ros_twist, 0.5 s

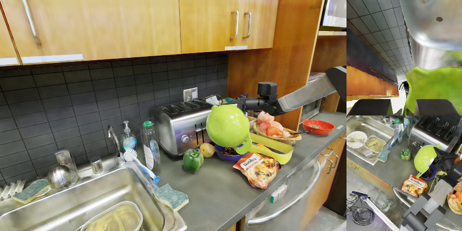R 559 60 246, 69 72 -1, -17 15 -98, 5. Camera 79 613 469, 80 -49 -34, -54 -84 -7

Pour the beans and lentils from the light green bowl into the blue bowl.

twist: {linear: {x: 0.002, y: -0.008, z: 0.001}, angular: {x: 0.06, y: 0.00, z: 0.00}}
gripper: {position: 0.000}
